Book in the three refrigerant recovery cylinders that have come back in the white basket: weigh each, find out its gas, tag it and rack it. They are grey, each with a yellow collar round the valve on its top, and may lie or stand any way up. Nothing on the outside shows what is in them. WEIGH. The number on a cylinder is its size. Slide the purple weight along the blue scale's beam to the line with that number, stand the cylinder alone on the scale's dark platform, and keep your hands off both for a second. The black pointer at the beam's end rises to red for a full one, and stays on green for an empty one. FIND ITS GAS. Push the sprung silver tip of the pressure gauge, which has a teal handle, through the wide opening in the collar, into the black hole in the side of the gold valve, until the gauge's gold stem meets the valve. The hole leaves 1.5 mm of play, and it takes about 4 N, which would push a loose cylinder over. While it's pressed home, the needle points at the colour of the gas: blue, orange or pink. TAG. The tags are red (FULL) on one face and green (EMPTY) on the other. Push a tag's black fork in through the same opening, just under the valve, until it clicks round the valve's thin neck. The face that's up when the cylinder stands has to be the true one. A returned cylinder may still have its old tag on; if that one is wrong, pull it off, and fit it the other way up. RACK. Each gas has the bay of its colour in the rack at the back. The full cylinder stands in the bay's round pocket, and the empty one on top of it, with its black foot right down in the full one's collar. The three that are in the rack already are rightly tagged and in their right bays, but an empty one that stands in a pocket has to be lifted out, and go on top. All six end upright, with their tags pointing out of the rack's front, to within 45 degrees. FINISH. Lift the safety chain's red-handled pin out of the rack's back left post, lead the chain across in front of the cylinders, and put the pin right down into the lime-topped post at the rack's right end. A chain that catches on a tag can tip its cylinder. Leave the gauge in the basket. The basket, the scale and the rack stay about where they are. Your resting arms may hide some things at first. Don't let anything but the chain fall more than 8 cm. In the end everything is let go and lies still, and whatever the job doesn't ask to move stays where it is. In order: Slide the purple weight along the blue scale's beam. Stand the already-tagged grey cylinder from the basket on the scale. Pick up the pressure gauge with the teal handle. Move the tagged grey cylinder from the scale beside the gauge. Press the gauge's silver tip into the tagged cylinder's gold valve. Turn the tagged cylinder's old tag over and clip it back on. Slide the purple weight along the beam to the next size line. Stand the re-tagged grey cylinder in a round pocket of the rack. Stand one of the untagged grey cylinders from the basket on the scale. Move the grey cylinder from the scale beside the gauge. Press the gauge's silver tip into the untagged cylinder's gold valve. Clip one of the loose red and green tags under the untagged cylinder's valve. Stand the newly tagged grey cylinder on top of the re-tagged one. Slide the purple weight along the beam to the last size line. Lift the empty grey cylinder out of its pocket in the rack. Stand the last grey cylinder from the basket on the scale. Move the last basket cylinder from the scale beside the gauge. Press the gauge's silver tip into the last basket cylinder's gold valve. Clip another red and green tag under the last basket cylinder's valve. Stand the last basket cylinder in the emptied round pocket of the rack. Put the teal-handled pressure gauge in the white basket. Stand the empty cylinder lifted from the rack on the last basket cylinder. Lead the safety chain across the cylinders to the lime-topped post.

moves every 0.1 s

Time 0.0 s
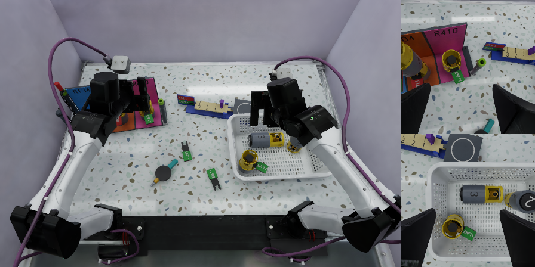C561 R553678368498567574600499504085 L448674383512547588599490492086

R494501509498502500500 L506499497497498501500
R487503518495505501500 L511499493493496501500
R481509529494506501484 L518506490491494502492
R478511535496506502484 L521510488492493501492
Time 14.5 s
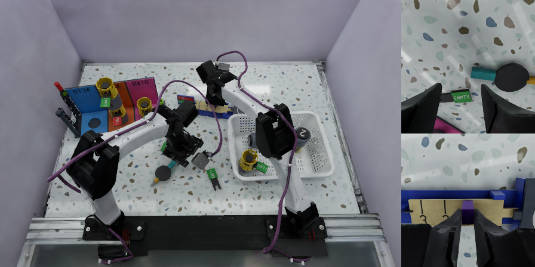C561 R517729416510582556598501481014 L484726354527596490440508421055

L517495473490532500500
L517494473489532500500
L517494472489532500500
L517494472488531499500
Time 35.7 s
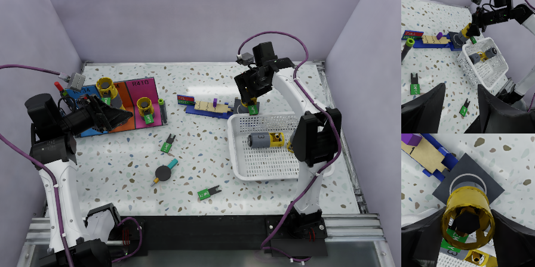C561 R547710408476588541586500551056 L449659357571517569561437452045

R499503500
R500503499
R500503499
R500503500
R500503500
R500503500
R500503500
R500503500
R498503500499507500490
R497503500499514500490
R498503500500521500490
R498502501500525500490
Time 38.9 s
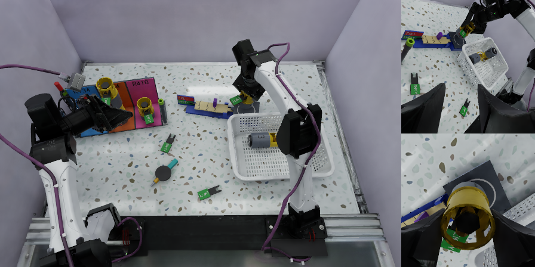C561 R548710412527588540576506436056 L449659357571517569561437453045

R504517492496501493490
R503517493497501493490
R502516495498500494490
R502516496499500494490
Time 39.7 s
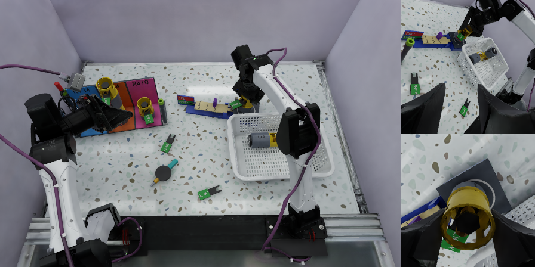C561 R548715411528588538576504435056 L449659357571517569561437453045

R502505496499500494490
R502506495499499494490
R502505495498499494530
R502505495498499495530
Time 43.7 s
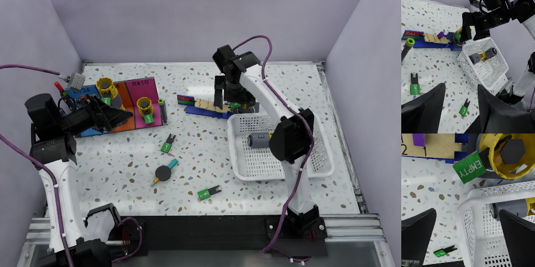C561 R530707394510595531599491495084 L449659357571517569561437453045

R465495474499469503500
R464497472498470503500
R462498472499470504500
R462499472499470504500
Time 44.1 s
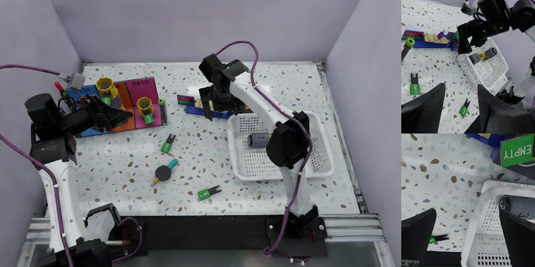C561 R519709385501596528597492523084 L449659357571517569561437453045

R473498479500478504500
R473497480501478505500
R471497480501478505500
R476496483502481505500
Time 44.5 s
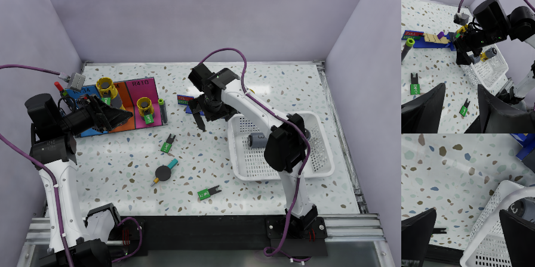C561 R511711378495597524590494542084 L449659357571517569561437453045

R470497479501479505500
R468499476501477505500
R475498481501481505500
R472500478501479505500
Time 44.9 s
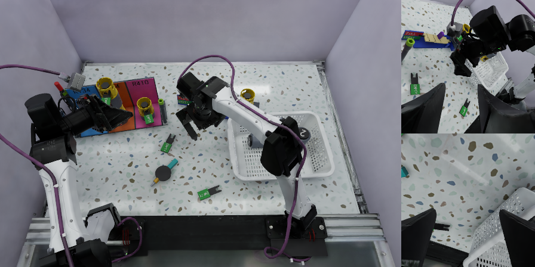C561 R502713371489597521581497559084 L449659357571517569561437453045

R470502477501477505500
R476500482501481505500
R471502479501478505500
R469504477500477505500
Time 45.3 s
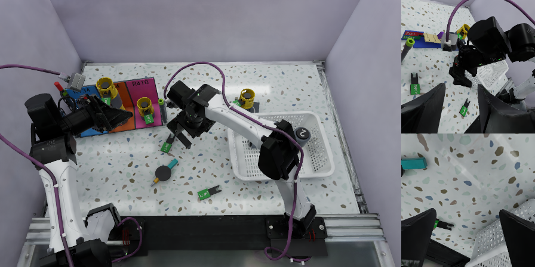C561 R495714365483597518569498572084 L449659357571517569561437453045

R476505483500481504500
R472509479500478504500
R470513478499476504500
R466517476499473504500
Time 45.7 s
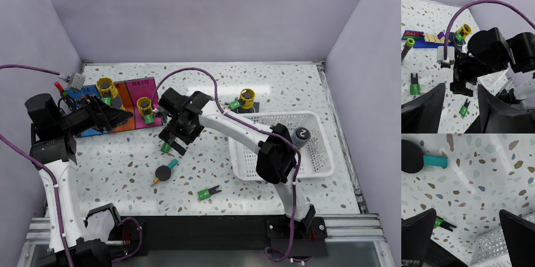C561 R487714358477596515554500584084 L449659357571517569561437453045

R462521472499471504500
R463522473499470505500
R464519476500469506500
R467517480500469507500
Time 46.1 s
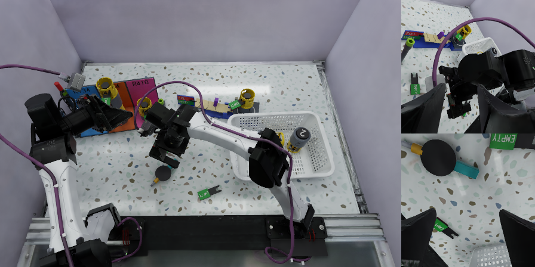C561 R478719350472596507530501596084 L449659357571517569561437453045

R469518481500469507500
R476514487500477506500
R478514488500477507500
R480512489500478507500
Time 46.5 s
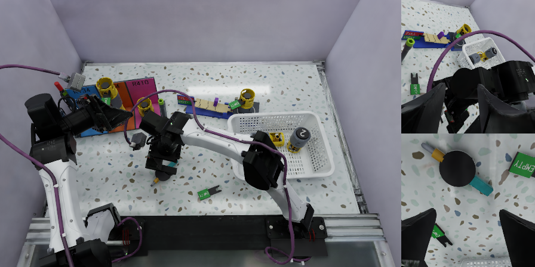C561 R472722345468595501508502600084 L449659357571517569561437453045

R482511491500480507500
R484515490499479506500
R486517490499480505500
R488517490499480505500
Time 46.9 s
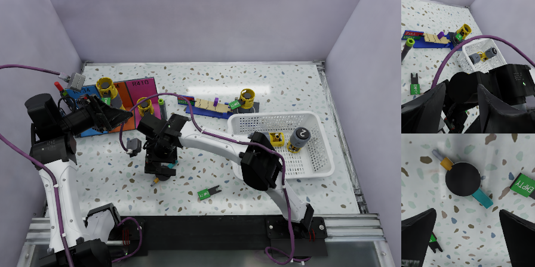C561 R469724344465593496492501600084 L449659357571517569561437453045

R490516491499483504500
R492516491499482505500
R493516492498482505500
R494518492498480505500
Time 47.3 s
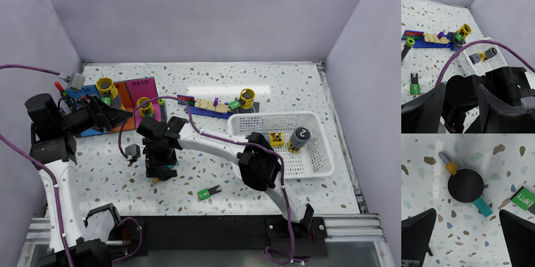C561 R467726343463593492480500598084 L449659357571517569561437453045

R494515493498483505500
R495513494498487504500
R497512495498492503500
R498510496498495503500
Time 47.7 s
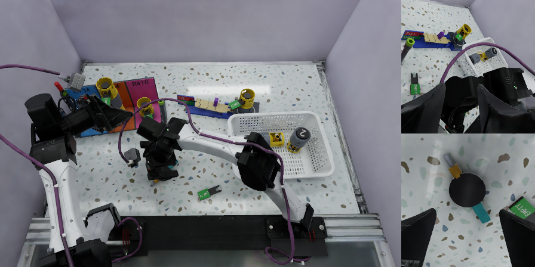C561 R466727342462592488469499595084 L449659357571517569561437453045

R499510496498496502500
R499509496498496502500
R498505497498497502500
R498502499
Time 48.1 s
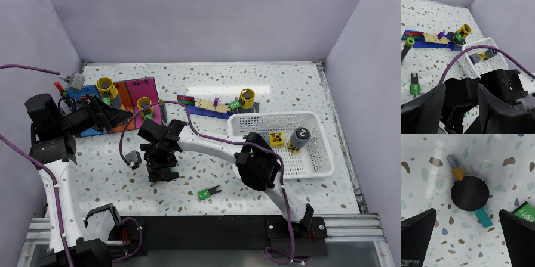C561 R466729341462591486466500594084 L449659357571517569561437453045

hold
hold
hold
hold
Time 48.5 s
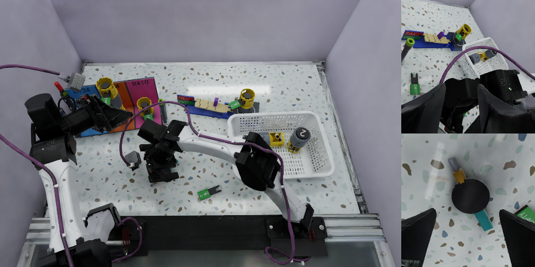C561 R466730340461591485465501594084 L449659357571517569561437453045

hold
R500509503
R500518506
R499524506
R498528506
R497524503
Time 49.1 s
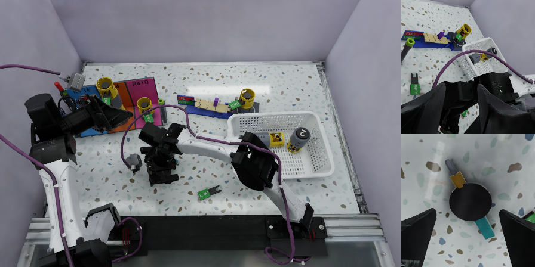C561 R466736340462591484465501594084 L449659357571517569561437453045

R495518502
R495511502501501501495
R495507502501501501495
R497505501500501500491
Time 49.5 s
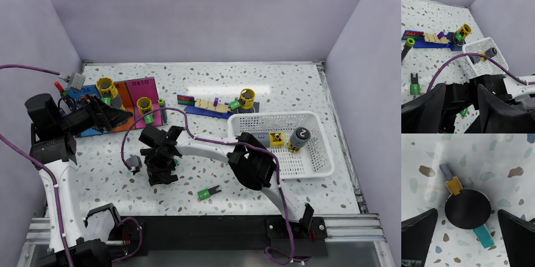C561 R464739341461591485465500594080 L449659357571517569561437453045

R499505501500501500494
R500505500
R500504500
R500503500
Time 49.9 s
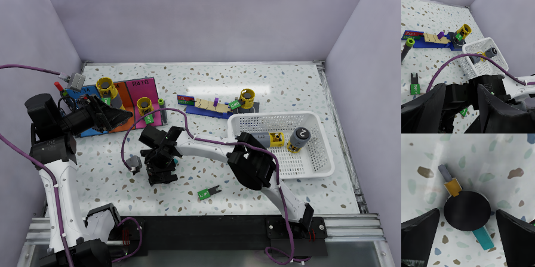C561 R464739341460591485465500594075 L449659357571517569561437453045

R500502501
R501502501500501499494
R501502500500501499494
hold
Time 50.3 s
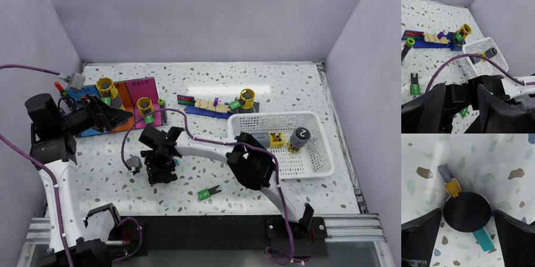C561 R464740341461591485465500594070 L449659357571517569561437453045

hold
hold
hold
R501499501500500500474
R501500501500500500474
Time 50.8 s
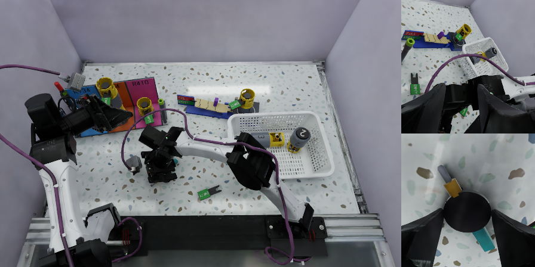C561 R464740341461591485465501594063 L449659357571517569561437453045

R500500501500500500481
R500500500500500500485
R500499500500500500485
R500499500500500500485
R500491501500508502490
R501483501499515503490
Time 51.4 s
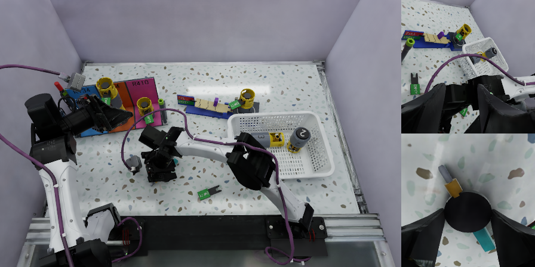C561 R464740341460591486467500594059 L449659357571517569561437453045

R503475504499523506490
R506468506498527507490
R505461509498529509490
R500454513499530512490
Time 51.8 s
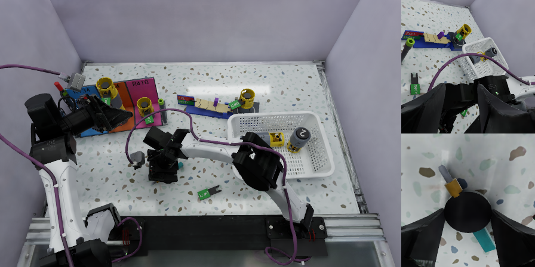C561 R467739340458590490485504599059 L449659357571517569561437453045

R498450518500530515490
R499450520501530516490
R500451521500530517490
R500452521500530517490
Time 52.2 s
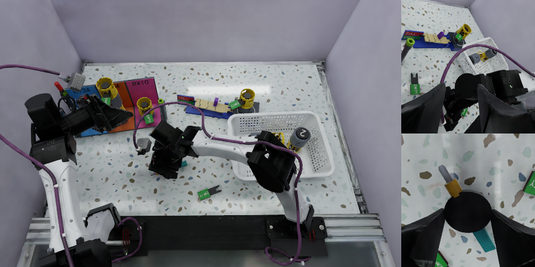C561 R470730343449586501515508599059 L449659357571517569561437453045

R501453521499529518490
R501452522499529518490
R503452522499528519490 L503498500497501494500
R503452524499528520490 L506496500495502489500
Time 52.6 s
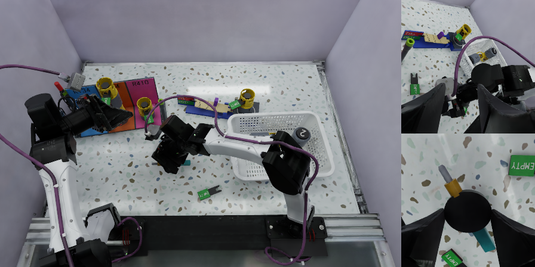C561 R472723346442581511538515591059 L449658357571517569561436453045

R504452524499528521490 L511501499494503485500
R504452524498527521490 L516507498493505483500
R504452525498527522490 L519512497494505483500
R505452525498526522490 L522509496496506484500
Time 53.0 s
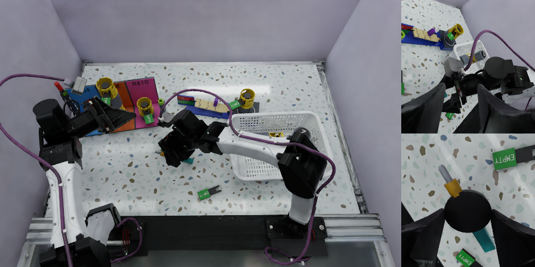C561 R476716350436574521556526578059 L452664358573512567550424459045

R506452525498526523490 L522509496498505485500
R507452525498525524490 L522509498499505486500
R507451525498525525490 L521511499499503486500
R508451526498524525490 L520511501499502487500
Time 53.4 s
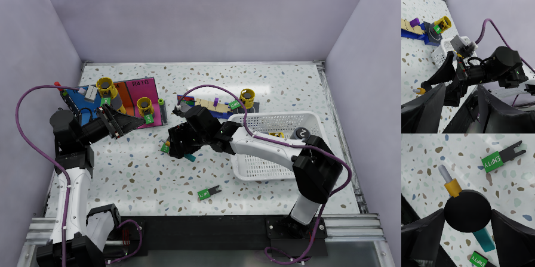C561 R480710354432566531568540562059 L458670357578505562536415461045

R507451526498524525490 L519511503500501487500
R507451526498523526490 L519511504500500487500
R508452525498522526490 L519511506499500486500
R509452525498522527490 L520510506499499486500
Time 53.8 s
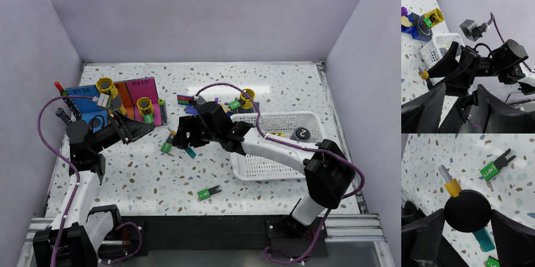C561 R483703359429558541571556543059 L465678357581499559525410465045

R510451525498521528490 L520506507500499486500
R510450524498521528490 L520504508500498486500
R509450523499520529490 L520500508501498486500
R509451523499520530490 L520497509501497486500
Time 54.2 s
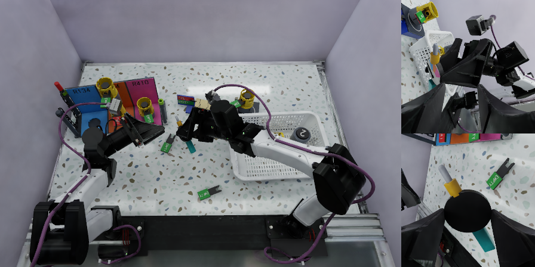C561 R487698364428548550565572525059 L472683358582494557514406470045

R509452522499519530490 L520492509501497486500
R510452522499519531490 L519488509501497487500
R510451522499518531490 L511487507502497490500
R510450521500518532490 L504487504503496492500
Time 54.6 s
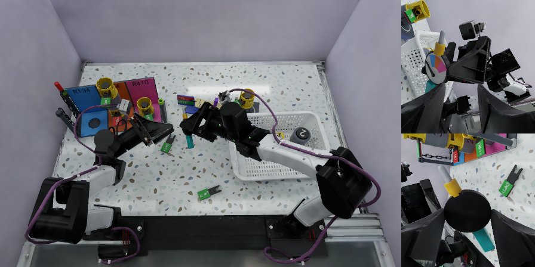C561 R489694367428539557553584510059 L478684360582489557506404472045

R510450520500517532490 L499488503504496495500
R510451518500516532490 L499491501503497496500
R509455515502512526490 L500495500502498497500
R509455514503512526490 L501497500
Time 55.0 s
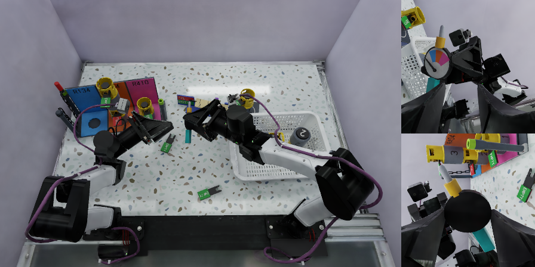C561 R491691370429529564535594497059 L477681361580484558504405469045

R509456513504511526490
R509458512504511524490
R510459512503511526490
R510458513503512529490
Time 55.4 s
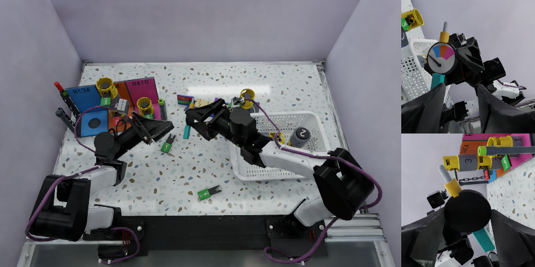C561 R493687372431519569517598490059 L477681361579482559502405469045

R509463511504510524490
R508466509503509525490
R505469507502509526490
R505473506501509528490
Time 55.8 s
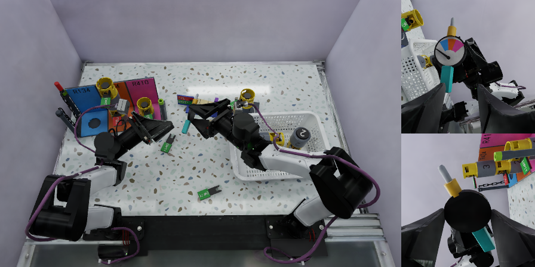C561 R494684374434509574497599486059 L477681361579482559502405469045

R505475505500509529490
R504473503502507523490
R504470502504505518490
R504469501506504513490
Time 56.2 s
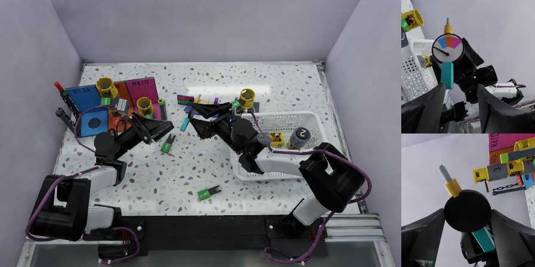C561 R494683375437502578482597482059 L478681361579482559502405469045

R504473501506503509490
R503478500506502507490
R502480499506502506490
R502482499505502505490
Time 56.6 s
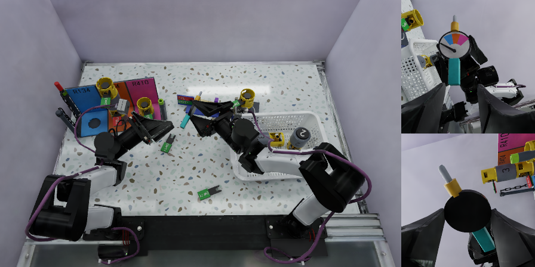C561 R495680376438497579477596485059 L478681361579482559502405469045

R501486499504501504490
R501492499
R501495500
R501498500
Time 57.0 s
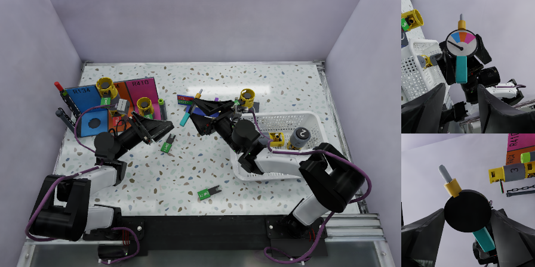C561 R495677376439493579474596488059 L478681361579482559502405469045

hold
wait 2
L506500502
L511499504501498500500
L515498507
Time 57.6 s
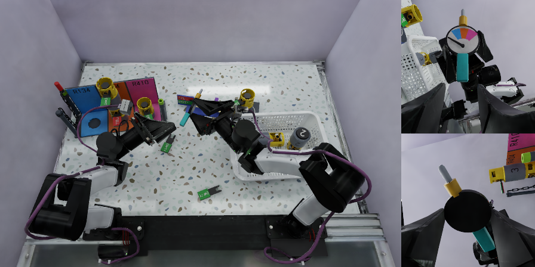C561 R495677376439493579474596488059 L480682360580483557502405470045

L514495511502495500500
L507493513503494500500
L505489514504494500500
L504486515505495499500
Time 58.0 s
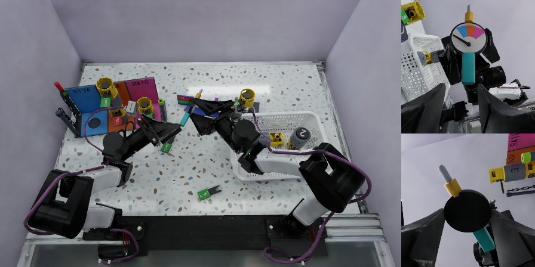C561 R495677376439493579474596488059 L483684360580485559503404472045

L506485514505496499500
L505486512505497499500
L505485511505497499500
L505485511505497499500
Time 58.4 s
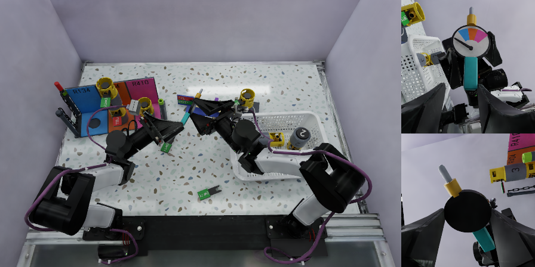C561 R495677375439493579473596488059 L485684362579485559503404472045

L505485511505497499493
L504486511505497499493
L502486510505496499489
L500486509505497499493
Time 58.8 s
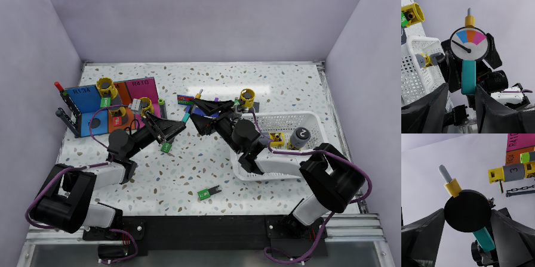C561 R495678376439494579474596487059 L487683362579485559503404472035

L500486509505497499495
R500497500 L499486509505497499500
R500497500 L499486508505497499500
R500497500 L499487507504497499500
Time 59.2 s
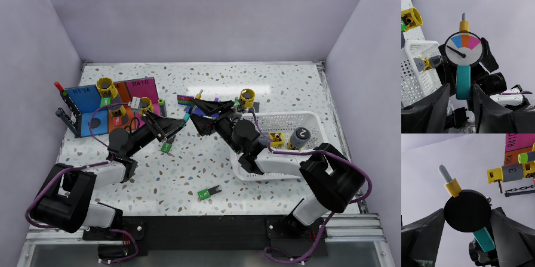C561 R495678376439494579475596487059 L487682364578484560503405470033

R499497499 L499492504503498500494
R499497499 L499496502501499500494
R500497499 L500498500501500500495
R501497500 L500498499
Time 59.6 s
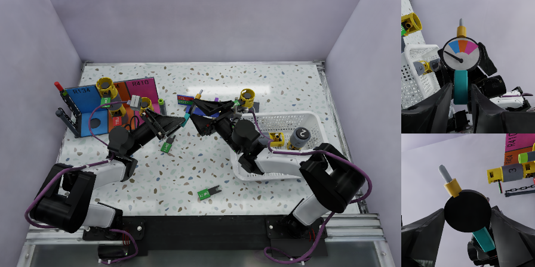C561 R495678376439494579475596487059 L487680365577483561504405469027

R501497500 L500498499
R500498500 L500498499
L500498499501500500473
L500498499501500500473
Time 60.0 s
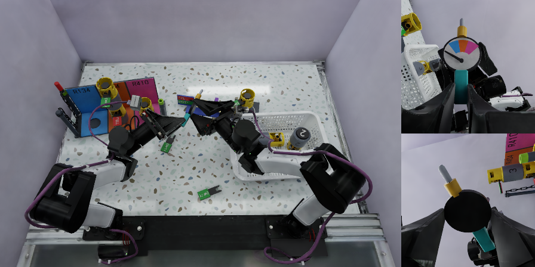C561 R495678375439494579475596488059 L487680365577483561503405468018

L500498499500500500482
L500499499500500500483
L500499499500500500483
hold
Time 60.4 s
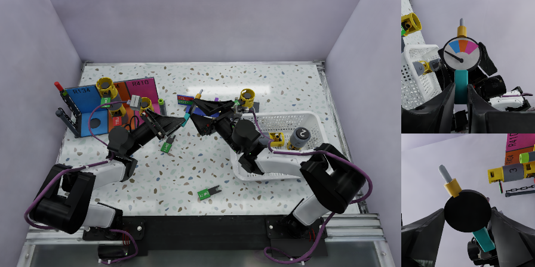C561 R495678375439494579475596488059 L487680365577483561504405468018

hold
hold
hold
R500500500500500500527
R500500500500500500527
